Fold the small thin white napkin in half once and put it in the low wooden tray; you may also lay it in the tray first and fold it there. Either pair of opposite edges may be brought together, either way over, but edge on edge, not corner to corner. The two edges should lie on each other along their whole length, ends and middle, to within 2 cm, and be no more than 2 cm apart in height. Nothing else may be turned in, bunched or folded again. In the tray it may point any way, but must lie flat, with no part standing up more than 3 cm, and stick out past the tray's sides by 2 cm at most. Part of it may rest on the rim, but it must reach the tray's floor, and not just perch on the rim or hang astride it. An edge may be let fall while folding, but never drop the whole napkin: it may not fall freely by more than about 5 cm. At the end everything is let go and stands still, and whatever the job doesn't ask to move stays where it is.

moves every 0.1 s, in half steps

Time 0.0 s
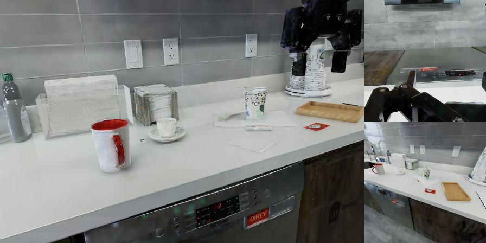C517 R562517354499600494407497463088e609433249

R496516525500496500500
R493530551503490500500
R489544573503486500500
R490552586501482499500
R490554594500482497500
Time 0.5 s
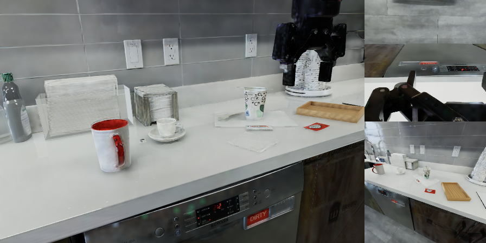C517 R561523362499600497409497458088e606431255

R490550597500480497500
R487546600500480497500
R488546601501480499500
R487544600501480499500
R487546600501480499500
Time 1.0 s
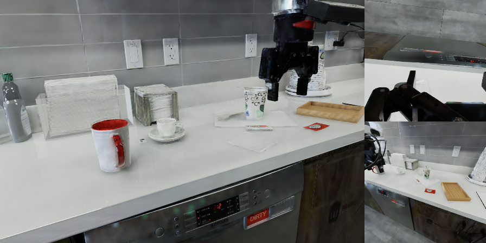C517 R559533377499600498414498449088e599428272

R485546601501480499500
R485546601501480499500
R485548601501480499500
R487550603501480499500
R485548601501480499500
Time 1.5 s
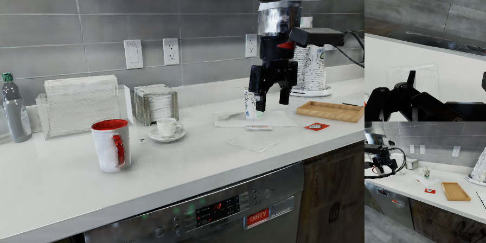C517 R557542393499600499420499440088e593430289

R484552600501480499500
R482556598501482499500
R484552589503484500500
R486558584503488500500
R487558577501492501500
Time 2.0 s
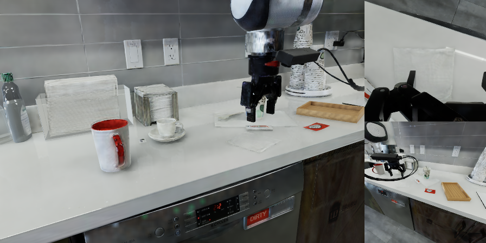C517 R554553406501600500425500434088e587434303

R488556569
R491540555
R490532548
R493526542
R493522539
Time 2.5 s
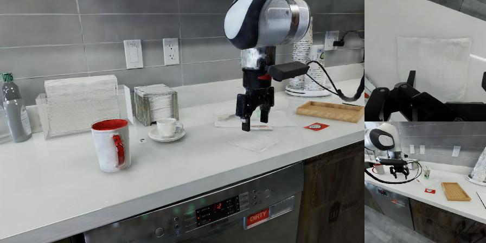C517 R553561413501600500426501433088e583439312

R495522535
R495520532
R496518531
R495516530
R495514530
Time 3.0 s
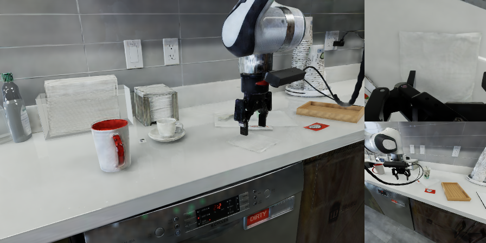C517 R553565416501600500426501433088e582441316

R496514528
R496508525
R498504521
R497500517
R497498517
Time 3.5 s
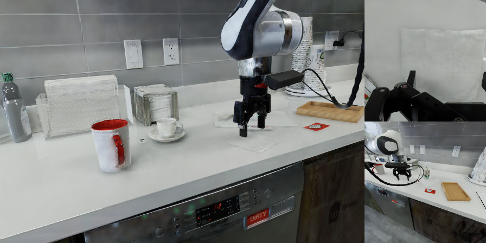C517 R553566417501600500426501433088e582442318

R495498515
R497498514
R498500513
R500502508
R500502506
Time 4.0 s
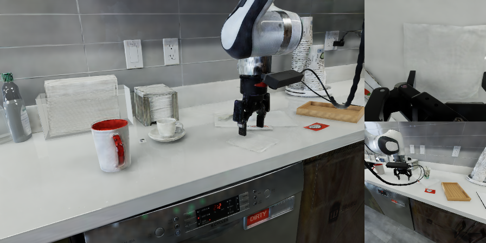C517 R552566419500600500426500432088e582443318

hold
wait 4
R503504497
R504510496
R504512496
R506516495
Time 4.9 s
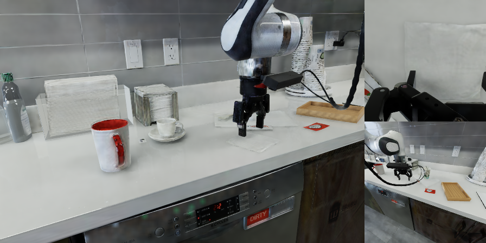C517 R552567419500600500426500432088e581443319

R509518495
R509516495
R507518493
R506520492
R506516492
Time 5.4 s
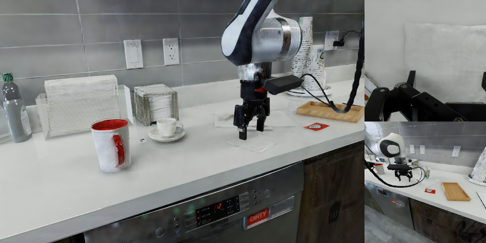C517 R553570420500600500426500432088e581444320

R505518490
R505518490
R505516490
R505518490
R505520490
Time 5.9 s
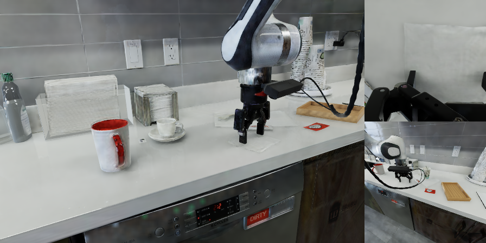C517 R553573420500600500426500432088e581445322

R503516492
R503518492
R503518492
R505520490
R503526489
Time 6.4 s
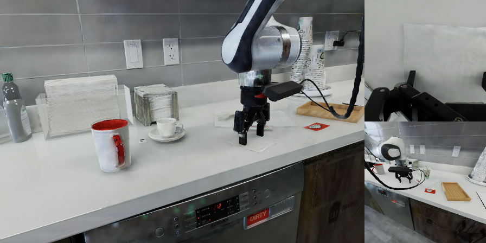C517 R553574420500600501426500432088e580446322

R503532489
R500500500
hold
hold
hold
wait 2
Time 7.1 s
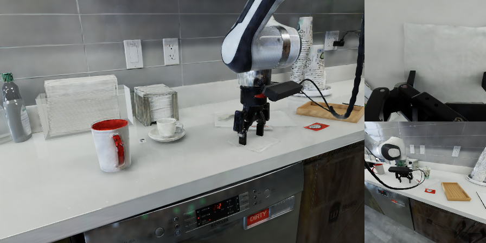C517 R553574420500600501426500432088e580446322

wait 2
R500506497
R500506497
R500506497
R500506497
R500506497
R500506497
R500506497
R500506497
R500538497
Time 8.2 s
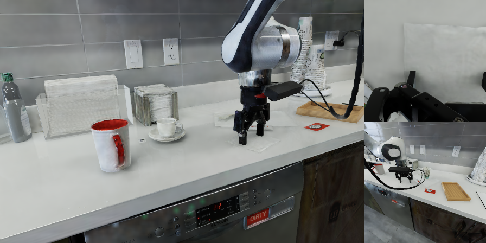C517 R553574420500600500426500432088e580446322

R500542497
R500542497500500500486
R502542496500500500486
R500540494500500500475
R502546485499500499486e494510511
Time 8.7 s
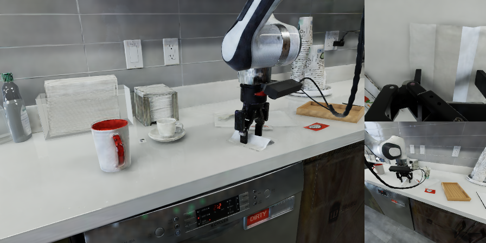C517 R553572422499600501426500432070e581446322

R501546483499500499476
R502550476499500499484e493510510
R504550475499500499476
R504552472499500499482
R507554469497500497478
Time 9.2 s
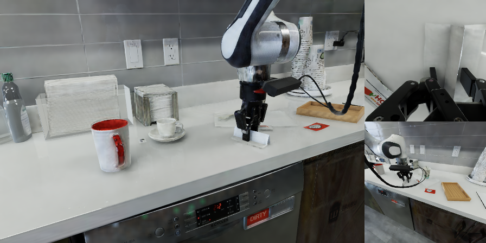C517 R552571423499600502426501432038e581445322

R508556468496500498488
R510556466496500498477
R511556465496500498486
R511556465496500498474
R511558462496500498483
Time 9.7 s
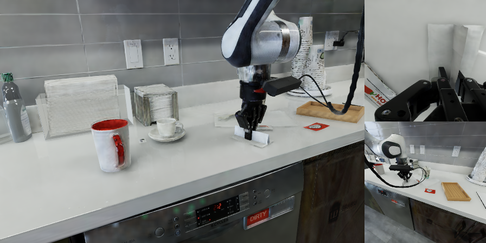C517 R552570423498600503426501432012e581445322

R511558462494500497486
R513558464496500496491
R517558468
R518556469
R500500500500500500500
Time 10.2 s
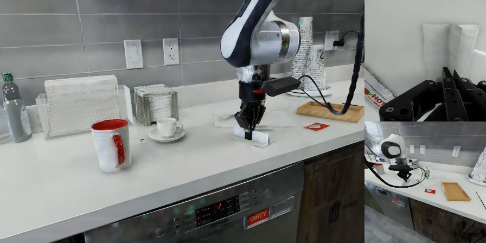C517 R552570422498600502427500432003e581445322

hold
R500498500
hold
hold
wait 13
R507462504
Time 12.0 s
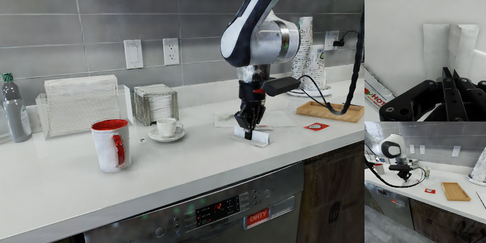C517 R552570422498600502427500432003e581445321

R514426509
R528398515
R539378521
R559392525507500496497
R573412531512500492497
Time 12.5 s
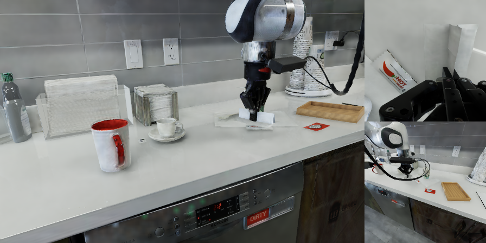C517 R557555427498600503426501432003e583442318

R575438528513498488497
R582456530513498485497
R585466533513498482497
R591468539516498482497
R572470534515498486497
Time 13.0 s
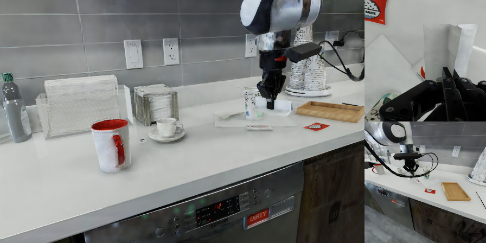C517 R572550433506599509427510432003e586441317

R572470536516496488497
R576468541517496486497
R585466547519496485497
R568470538516496485497
R569474542516496485497
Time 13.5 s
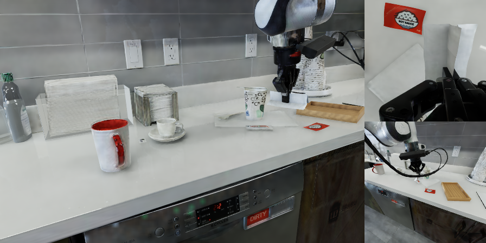C517 R585547439513598515429520433003e588441317

R572478548517496486497
R580480557519496485497
R566484548516498488497
R567490555516498485497
R567494560516496485497
